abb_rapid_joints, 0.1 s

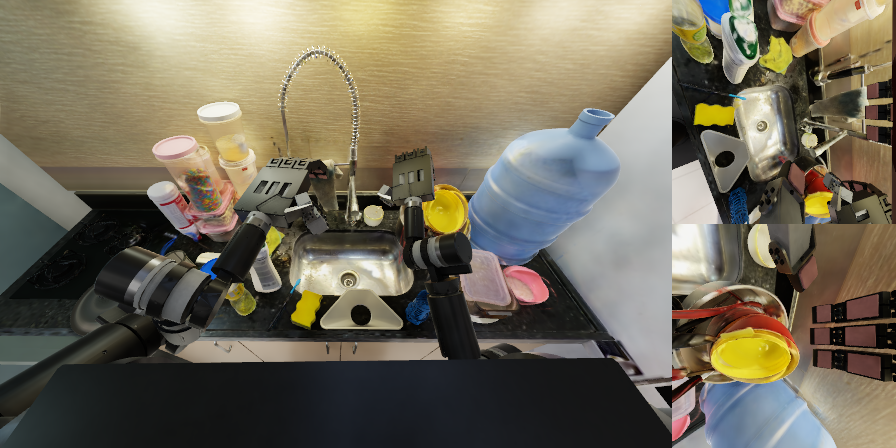R joints 124 -108 -99 -84 -72 21 23, 712 -250 242, 80 38 -46, 53 -81 25, 45, tips -23 92 161, -29 137 165, -35 159 141, -32 178 114. L joints 34 99 125 120 14 -85 150, 496 54 330, 30 -91 -28, -86 -39 32, 117, tips -33 -92 164, 54 -218 212, 49 -244 186, 46 -262 153. Torso joints 12. Base. Camera 110 2 724, 67 -1 -75, -1 -100 0
T_ROB_R: MoveAbsJ [124.0,-108.4,-98.8,-83.8,-72.5,21.2,23.5], vmax, fine, tool0;
T_ROB_R: g_MoveTo 45.1;
T_ROB_R: Set_thumb [-22.6,92.1,160.8];
T_ROB_R: Set_index [-29.1,136.9,164.5];
T_ROB_R: Set_middle [-34.8,158.9,141.1];
T_ROB_R: Set_ring [-31.7,177.9,114.4];
T_ROB_L: MoveAbsJ [34.3,99.3,125.3,119.9,14.1,-85.5,150.5], vmax, fine, tool0;
T_ROB_L: g_MoveTo 117.2;
T_ROB_L: Set_thumb [-33.0,-91.8,163.8];
T_ROB_L: Set_index [54.2,-218.2,211.9];
T_ROB_L: Set_middle [49.1,-244.2,186.2];
T_ROB_L: Set_ring [46.2,-261.5,153.4];
Set_torso [12.3];
Set_base [0.0,0.0,0.0];

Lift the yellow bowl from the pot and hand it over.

T_ROB_R: MoveAbsJ [118.4,-110.7,-98.9,-93.2,-75.1,26.4,24.4], vmax, fine, tool0;
T_ROB_R: g_MoveTo 52.6;
T_ROB_R: Set_thumb [-23.4,91.7,161.2];
T_ROB_R: Set_index [-24.9,145.6,172.3];
T_ROB_R: Set_middle [-30.8,168.2,148.9];
T_ROB_R: Set_ring [-27.8,187.1,121.6];
T_ROB_L: Set_thumb [-33.4,-91.6,163.9];
T_ROB_L: Set_index [54.3,-218.3,212.0];
T_ROB_L: Set_middle [49.0,-244.3,186.2];
T_ROB_L: Set_ring [46.3,-261.6,153.5];
Set_base [-0.1,0.0,0.0];
